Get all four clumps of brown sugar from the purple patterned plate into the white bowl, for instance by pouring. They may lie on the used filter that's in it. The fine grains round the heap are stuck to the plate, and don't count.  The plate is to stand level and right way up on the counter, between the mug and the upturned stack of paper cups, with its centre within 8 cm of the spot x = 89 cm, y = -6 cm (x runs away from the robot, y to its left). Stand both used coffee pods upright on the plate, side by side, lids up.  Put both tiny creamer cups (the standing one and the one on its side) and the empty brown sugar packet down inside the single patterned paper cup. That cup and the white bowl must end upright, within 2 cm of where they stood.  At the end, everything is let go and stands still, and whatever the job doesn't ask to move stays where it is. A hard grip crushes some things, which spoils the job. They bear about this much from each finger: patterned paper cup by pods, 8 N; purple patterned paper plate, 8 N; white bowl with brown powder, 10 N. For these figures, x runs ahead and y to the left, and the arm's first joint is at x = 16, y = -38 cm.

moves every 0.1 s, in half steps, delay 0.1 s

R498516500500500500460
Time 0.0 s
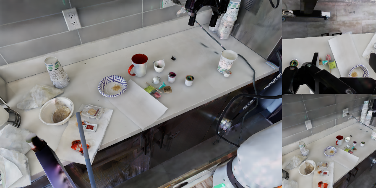C551 R550584388488593465410475465088e588517298

R494532501500500500460
R486576504502508498460
R477614507502518498470
R471646508503534494479
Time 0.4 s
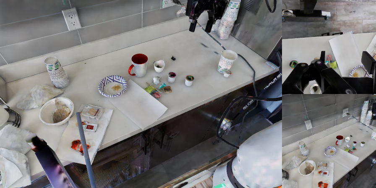C551 R549590389488593465409475466062e588517298

R466660505503548492488
R456660504503560492500
R446654505503568492500
R431636509505574489500
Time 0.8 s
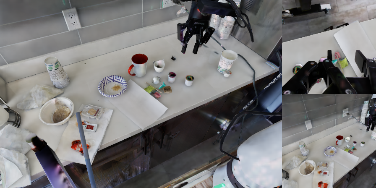C551 R545613391486594470403481486046e587518300

R417620515505576489500
R400596521505576489500
R387576527505576489500
R377556533505578489500
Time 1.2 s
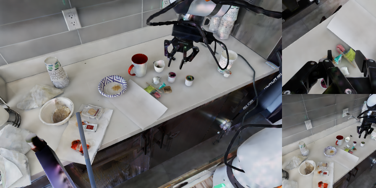C551 R533632394482596479403487521046e583518305

R372542535503578490500
R370534536503578490500
R366528542503578490500
R365526546503576490500
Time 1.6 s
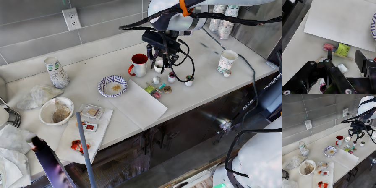C551 R517638397482598487415491552046e577519310

R365528550502576488500
R362532555504576485500
R356536558504576485500
R348544559504574485500
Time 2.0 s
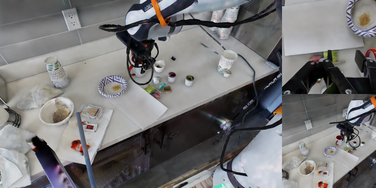C551 R498642401484599495440494580046e570522318

R343552561504572487500
R353576560504566487500
R365596562504562487500
R404612553503546490500
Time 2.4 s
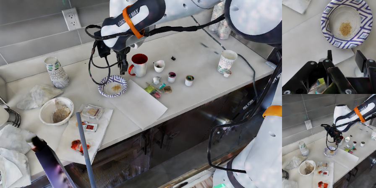C551 R474650407491600502475496597046e555532328

R437618545503534492500
R467594537503520496500
R484566530506512497500
R491530523504506497500
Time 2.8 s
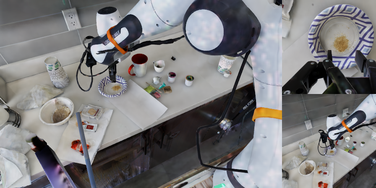C551 R465665410495600502490497599046e544542335

R492506517
R492494515
R493492511
R495496509
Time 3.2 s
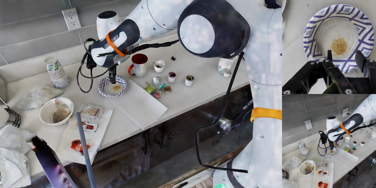C551 R465669412495600503492497600046e542545337

R499498506
hold
hold
hold
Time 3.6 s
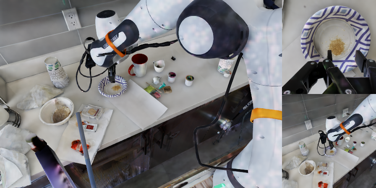C551 R464669413495600505493495600046e541545337

hold
hold
hold
hold
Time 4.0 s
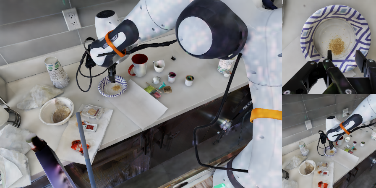C551 R464669413496600504493495600046e541545337

R502508500
R504518499500498498500
R508536501498496498500
R510552503496496497500
R507560505496496497500
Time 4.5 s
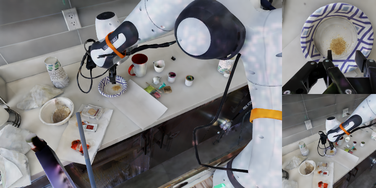C551 R465671412497600503493496600046e541547338

R503562506496496497500
R499550506496496499500
R497538506
R495528507
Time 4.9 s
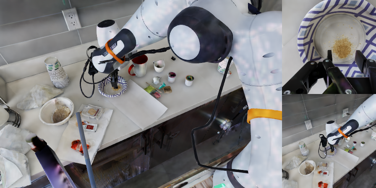C551 R467680412500600501493499600046e538551340

R495522507
R495518507498494502500
R495516507
R497512506
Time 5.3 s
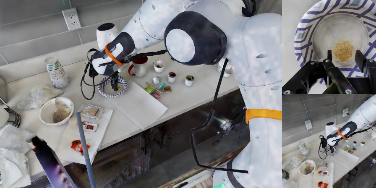C551 R466683412501600500492500600046e537553341

R497508504
R499504504
R497500504
R499500504
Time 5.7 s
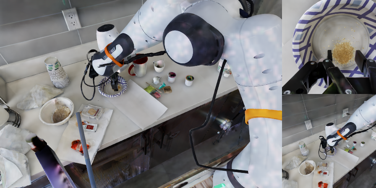C551 R466684412501600500492500600046e536554342

R499500504
hold
hold
hold
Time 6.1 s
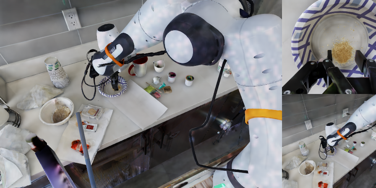C551 R466684413501600500490500600046e537554342

R494502499
R494502497
R493502495
R496500497
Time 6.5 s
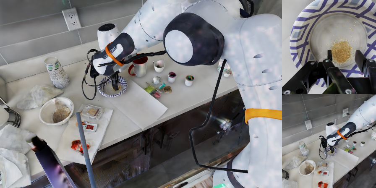C551 R466684413501600500490500599046e537554342

R497500496
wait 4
R502502500
R500504498
R500506498
R500508498
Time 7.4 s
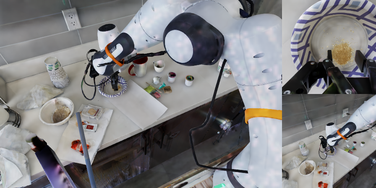C551 R466685413500600500490500600046e537555342

R500508500
R500508500
R500506500
hold
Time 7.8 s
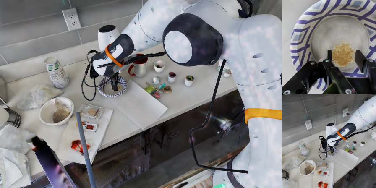C551 R466686413500600500490500600046e537555343

hold
hold
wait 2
R500500500500500498460
R500500500500500498460
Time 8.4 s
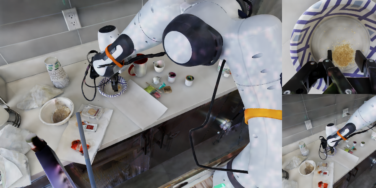C551 R466686413500600500490500600044e536555343

R500500500500500498460
R500500500500500498466
R500500500500500498466
R500500500500500498466
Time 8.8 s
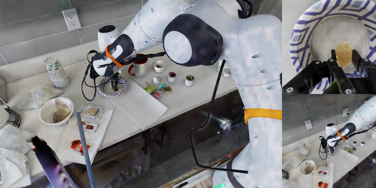C551 R466686413500600500490500600033e536555343

hold
hold
hold
hold
R502494500
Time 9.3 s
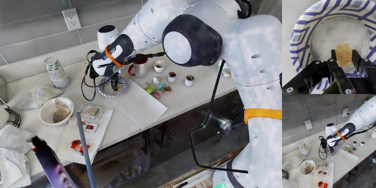C551 R465686413500600500490500599033e536555343

R502488500
R502470502
R504454501
R506440501
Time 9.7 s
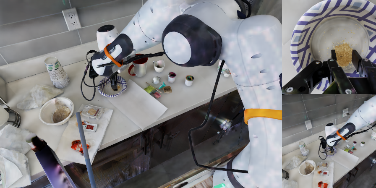C551 R465685413500600499490501599033e536555342

R508432499
R510438497
R509450495
R511466492
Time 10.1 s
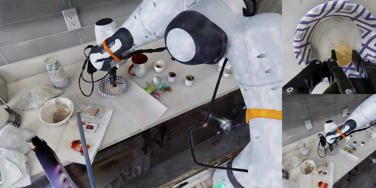C551 R464678414500600500490500599033e537553341

R513478492
R513484492
R513486492
R513486494
R513486494
R511486492
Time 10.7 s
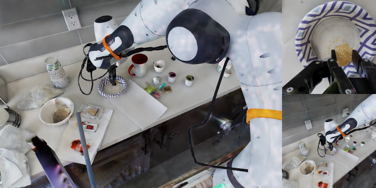C551 R464676414500600500490500599033e538552341

R511490490
R507494491
R505498495
R502500498
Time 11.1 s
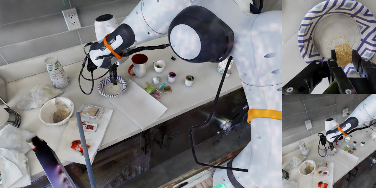C551 R466675413501600500490500599033e539550340

hold
R496502503
R494502503
R494502503
R495502505
R495502505
R497502504
R497502504
R492492503502502502490
R490480501503502504490
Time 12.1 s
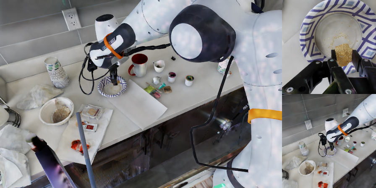C551 R466675412501600500490500600033e539549339

R465472478504494503490
R440464458504488503490
R411466435506468503490
R393470422506452503490
